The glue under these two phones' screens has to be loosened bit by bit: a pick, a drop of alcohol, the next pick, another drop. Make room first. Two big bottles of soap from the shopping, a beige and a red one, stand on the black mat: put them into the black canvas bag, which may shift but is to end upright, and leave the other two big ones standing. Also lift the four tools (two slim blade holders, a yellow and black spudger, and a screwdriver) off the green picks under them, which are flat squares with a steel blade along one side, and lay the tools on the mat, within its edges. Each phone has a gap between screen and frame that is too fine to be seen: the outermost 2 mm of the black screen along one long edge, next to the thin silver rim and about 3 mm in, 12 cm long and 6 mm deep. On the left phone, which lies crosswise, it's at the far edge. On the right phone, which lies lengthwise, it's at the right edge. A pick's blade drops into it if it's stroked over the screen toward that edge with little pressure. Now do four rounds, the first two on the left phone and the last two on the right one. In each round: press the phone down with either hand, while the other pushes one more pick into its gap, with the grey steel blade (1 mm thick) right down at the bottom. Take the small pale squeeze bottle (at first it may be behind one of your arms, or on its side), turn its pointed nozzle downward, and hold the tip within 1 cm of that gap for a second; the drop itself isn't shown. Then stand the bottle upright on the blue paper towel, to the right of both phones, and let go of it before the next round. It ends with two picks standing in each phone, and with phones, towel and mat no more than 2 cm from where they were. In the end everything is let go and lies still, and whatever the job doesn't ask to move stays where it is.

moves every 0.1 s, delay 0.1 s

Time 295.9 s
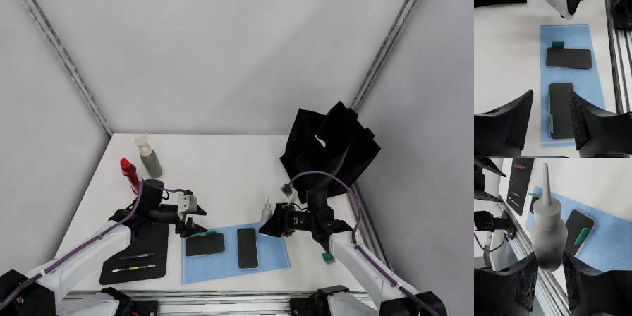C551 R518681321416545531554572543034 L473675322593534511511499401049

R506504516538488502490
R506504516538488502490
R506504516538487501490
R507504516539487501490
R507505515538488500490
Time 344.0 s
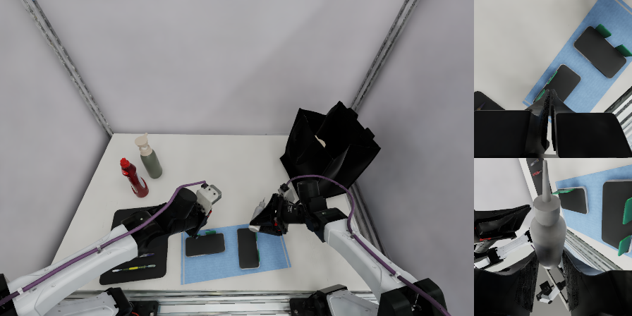C551 R510672319416549521546587482033 L472675323549571551572500431000

R512508510535490499490
R512507509535490499490
R512507509535490499490
R512507508535490499490
R512507508536490499490
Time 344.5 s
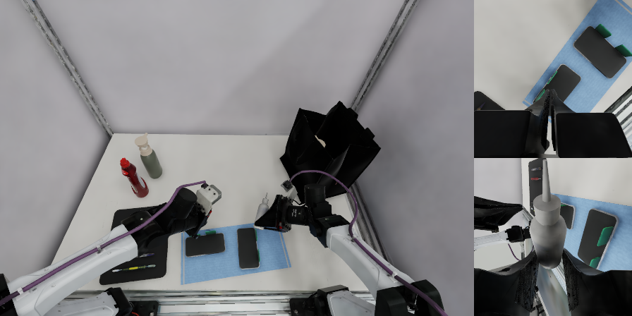C551 R514676322414542529547587516033 L472675323549571551572500431000

R513506508536490499490
R514507508536490499490
R514507508536490499490
R514509507535490498490
R513511507535490498490
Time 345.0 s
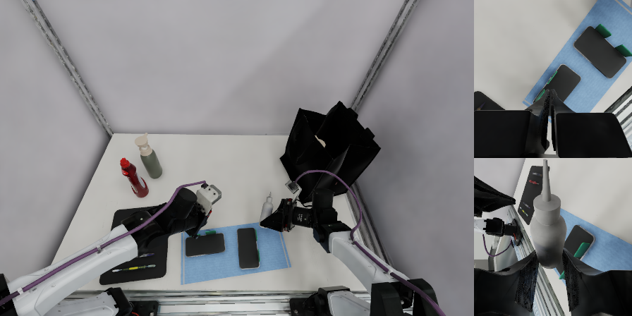C551 R518679326411530534544575549033 L472675323549571551572500431000

R513511506535490497490
R512512506535490497490
R512512505535490497490
R510514506535490497490
R509516505535490496490
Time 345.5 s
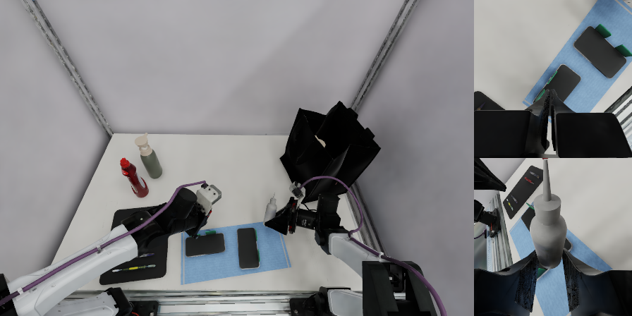C551 R523683329408520534539553575033 L472675323549571551572500431000

R506518505535490496490
R505519505535490495490
R502520504533491495490
R501521503531492496490
R500522501528493496490
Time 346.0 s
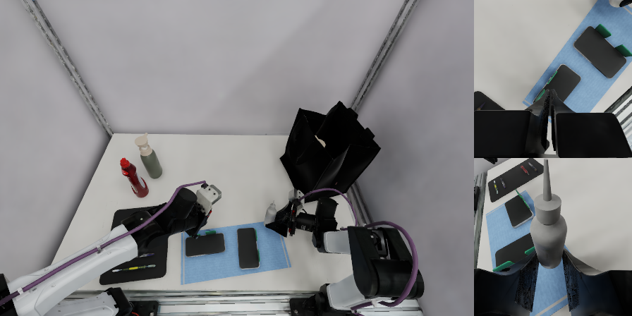C551 R524692331405513529531526591033 L472675323549571551572500431000

R500521499524494497490
R500514499520495498490
R501510498516497498490
R501509497512498499490
R502509496509499499490
